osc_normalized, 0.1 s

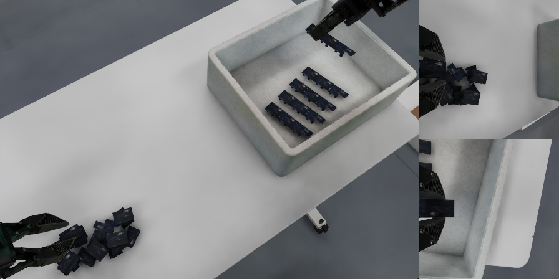R 578 -511 129, 42 11 -90, 24 -97 0, 26. L 478 184 75, -1 -73 -68, -100 1 1, 32. Camera 172 55 834, 38 -25 -89, -55 -84 0

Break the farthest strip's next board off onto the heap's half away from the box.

[0.002, -0.006, -0.080, 0.000, 0.000, 0.000, 1.00, 0.000, -0.001, 0.024, 0.000, 0.000, 0.000, 0.34]
